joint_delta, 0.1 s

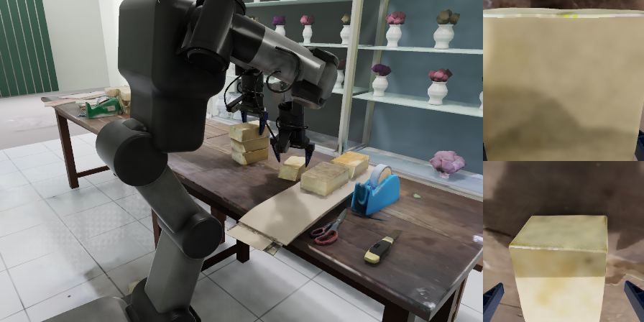R joints -67 -34 73 -85 123 -69 -47, 418 -36 58, 19 9 -98, -45 89 0, 100. L joints -81 58 -84 -93 -93 -69 36, 408 195 129, 1 0 -100, -1 100 0, 100. Camera -419 -903 514, 54 77 -36, 82 -57 0

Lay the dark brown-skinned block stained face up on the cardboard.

R511525510549508526483501 L500500500500500500500501
